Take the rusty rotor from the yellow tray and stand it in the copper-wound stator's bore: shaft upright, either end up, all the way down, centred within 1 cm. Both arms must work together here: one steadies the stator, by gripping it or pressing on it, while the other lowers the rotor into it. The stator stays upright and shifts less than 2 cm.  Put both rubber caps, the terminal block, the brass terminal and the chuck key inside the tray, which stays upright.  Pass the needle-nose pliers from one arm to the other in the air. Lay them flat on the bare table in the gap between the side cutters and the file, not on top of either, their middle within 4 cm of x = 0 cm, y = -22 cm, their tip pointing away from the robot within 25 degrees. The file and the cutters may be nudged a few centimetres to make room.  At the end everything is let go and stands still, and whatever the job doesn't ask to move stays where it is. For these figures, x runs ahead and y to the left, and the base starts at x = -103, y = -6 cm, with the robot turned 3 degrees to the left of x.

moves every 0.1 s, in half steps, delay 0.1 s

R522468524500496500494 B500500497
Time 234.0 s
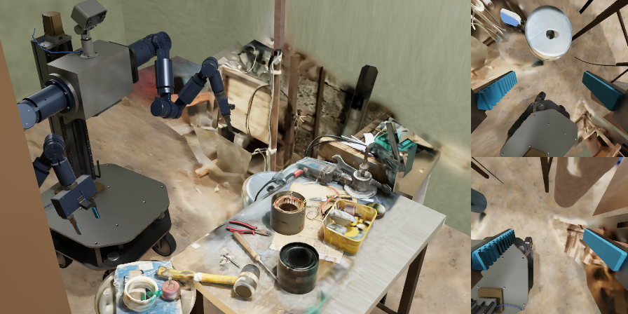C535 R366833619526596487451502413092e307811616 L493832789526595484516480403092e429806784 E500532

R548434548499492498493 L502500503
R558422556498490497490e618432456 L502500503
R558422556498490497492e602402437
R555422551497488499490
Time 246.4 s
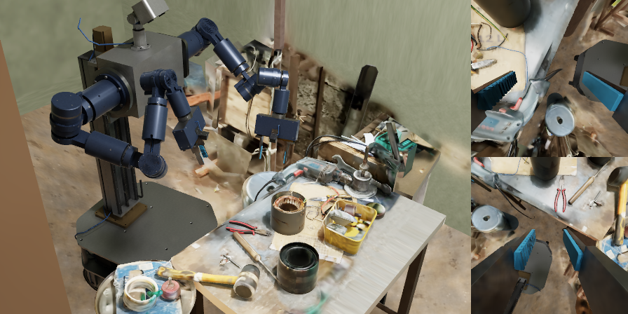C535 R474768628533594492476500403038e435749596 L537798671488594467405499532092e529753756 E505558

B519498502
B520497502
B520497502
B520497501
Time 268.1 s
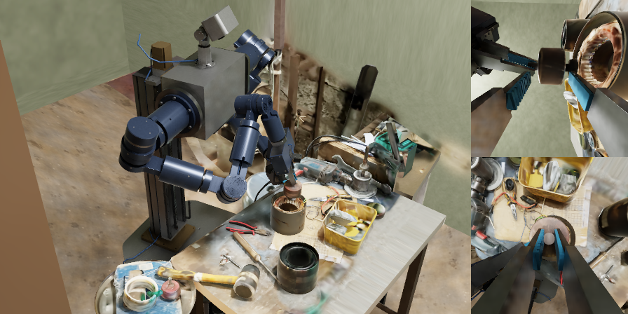C535 R551780614535594497479504402014e499754574 L548787624531500405499600500044e497801760 E505558

R496500500497500499490 L492526508515504505493
R495500498497500497490 L494522507512504504500
R495500498 L496516506510502502500
R497500499497500499490 L496516502510502502476
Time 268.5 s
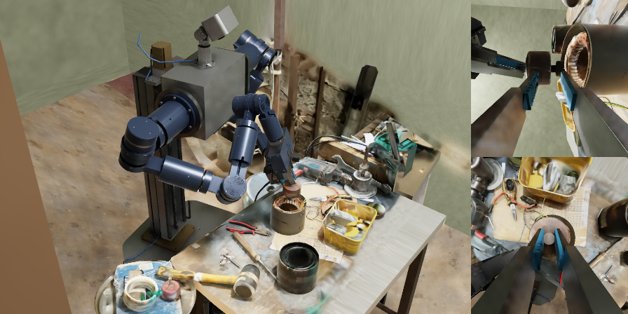C535 R550780615537593496480503402014e499755574 L546792625528511405497599510030e505803764 E505558

R497500499 L496518500510504502477
R497500499497500499490 L497518499510504502495e505502496
R497500499 L497518499508502503500e495500493
R497500499 L497516499506502504500
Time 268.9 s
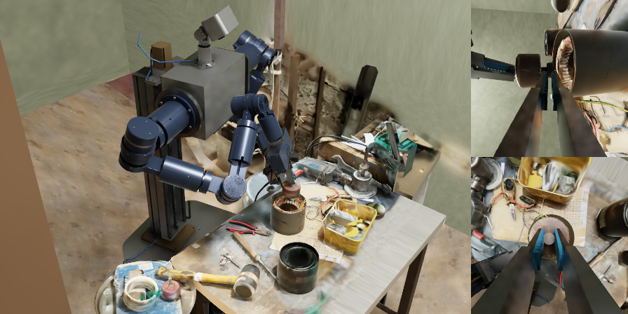C535 R549780615537593494480502402014e499755574 L545795625525517405495598517005e508803764 E505558

R497500499497500499490 L500514500507502501500
R497500499 L498512501507502501500e492500492
L498512501507502501500e485498491
R497500499 L497512499504500505500
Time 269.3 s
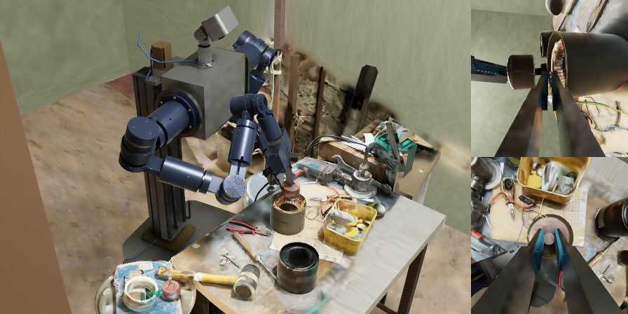C535 R549780614537593493480501402014e499755574 L544798625523522405495598521005e508803763 E505558

R497500499497500499490 L498510501503500503500
L500508500
L500508500503500501496
L500508500
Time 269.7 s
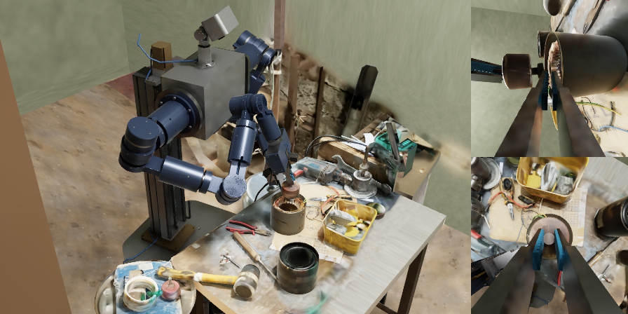C535 R549780614538592492480500402014e499755574 L544799625523524406493597523002e507803762 E505558

L500508500e476496495
L500506500e471494493
L498506501501500502500
L499508503
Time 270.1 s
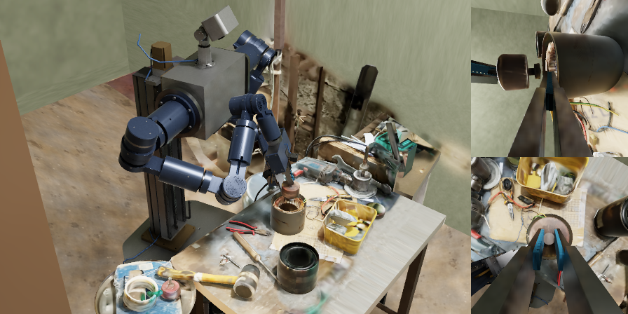C535 R549780614538592492480500402014e499755574 L544800625522525406494597524000e504803761 E505558

L501508502
L500508500e482496494
L500508500e477496492
L498508501503500501500
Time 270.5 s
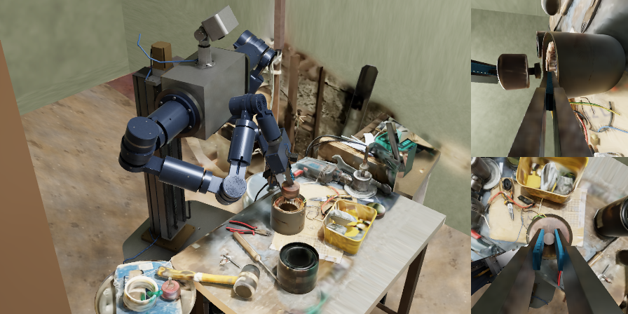C535 R549780614538592492480500402014e499755575 L544800625523524405494597523000e503802761 E505558

L500508500
L500508500
L498506501
L501504502e485496495
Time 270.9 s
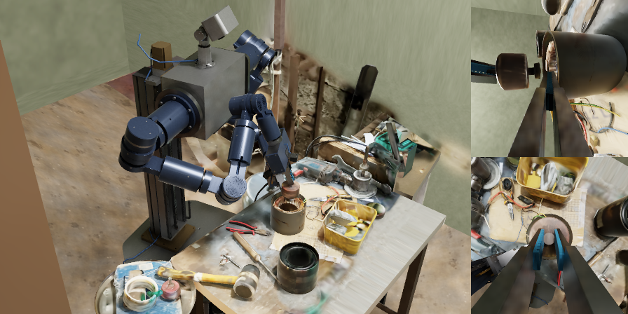C535 R549780614538592492480500402014e499755575 L544801625523524406494597523000e501802760 E505558

L501504502e487496495
L498506501
L498504501
hold
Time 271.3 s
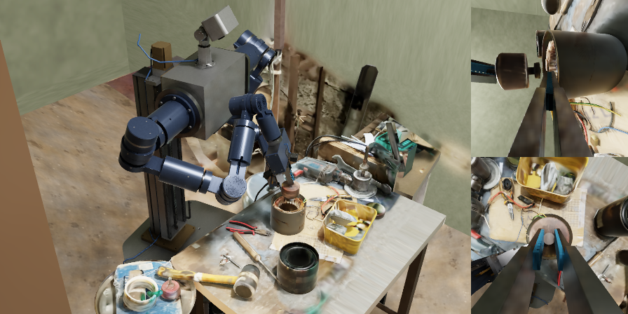C535 R549780614538592492480500402014e499755574 L544801625523524406494597523000e500802760 E505558

hold
R500512500 L500504500
R498524501 L500504500
R498526501 L500504500
R500522500 L500506500
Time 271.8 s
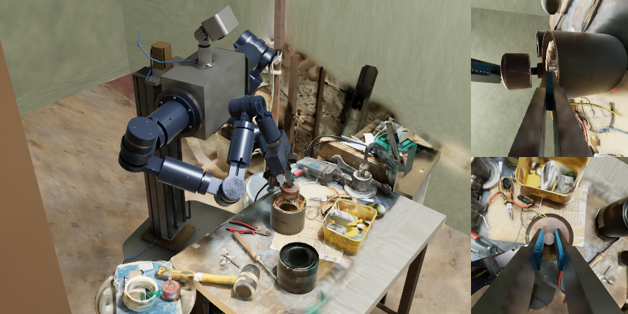C535 R548784614538592492480500402014e498757574 L544801625523524406494597523000e500802759 E505558

R500520500 L500504500
R498520501 Le482496492
R497518499 Le479494491
R499516498 L498504501
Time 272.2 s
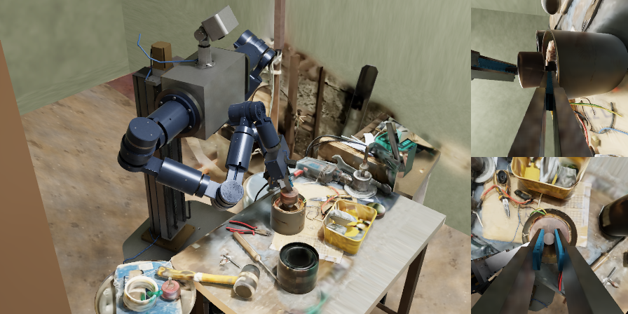C535 R548788614538592492480499402014e496760573 L544801624523524406494597523000e498801759 E505558

R500514500
R500512500
R500510500
R500510500e492514508
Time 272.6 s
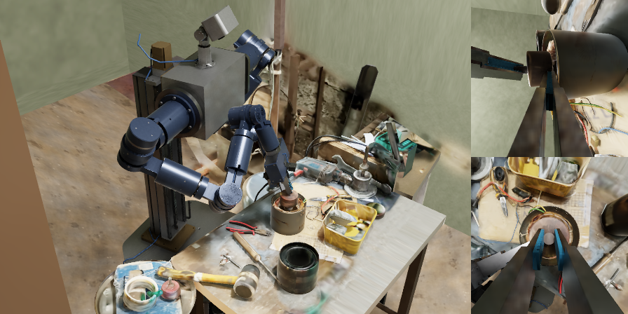C535 R548791614538592492480500402014e495762573 L544801624523524406494597523000e497801758 E505558

R500510500e492514508 L501504502e484494494
R498508501 Le482494492
R500508500
R500508500
